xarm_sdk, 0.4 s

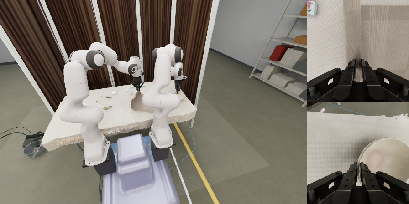R 455 -595 59, -19 1 -98, -98 -1 19, 5. L 462 -153 172, -1 -1 -100, -46 -89 1, 10. Camera -645 -38 874, 76 -19 -62, -25 -97 -1
right.set_servo_cartesian([455.4, -595.5, 58.7, 168.8, 0.5, -89.8])
right.set_gripper_position(52)
left.set_servo_cartesian([462.2, -153.1, 171.8, 179.2, 0.5, -27.7])
left.set_gripper_position(99)

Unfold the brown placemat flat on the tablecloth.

right.set_servo_cartesian([455.5, -595.3, 58.7, 168.8, 0.4, -89.8])
right.set_gripper_position(0)
left.set_servo_cartesian([449.4, -39.6, 110.3, 180.1, 0.2, -3.5])
left.set_gripper_position(0)
